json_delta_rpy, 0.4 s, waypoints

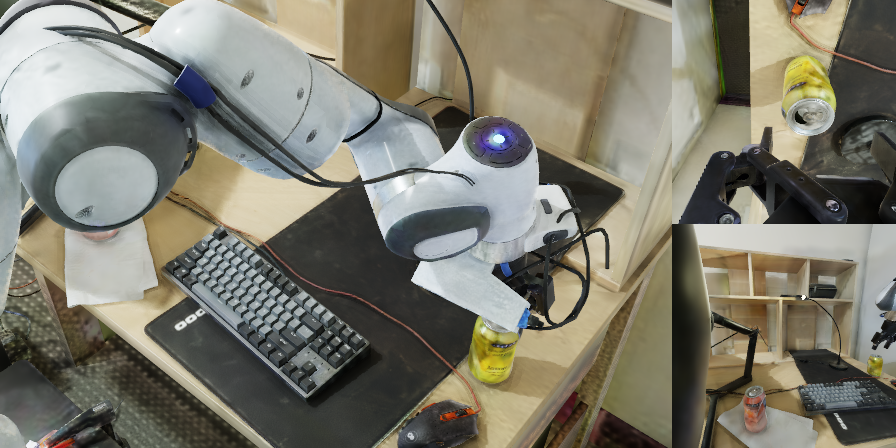R 610 -255 166, 27 2 -96, -8 100 -1, 89. Camera -80 -572 995, 54 48 -69, 66 -75 0

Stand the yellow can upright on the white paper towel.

{"arm": {"position": {"x": 8.1, "y": -4.0, "z": -9.4}, "rotation": {"roll": 0.2, "pitch": 0.9, "yaw": 1.0}}}
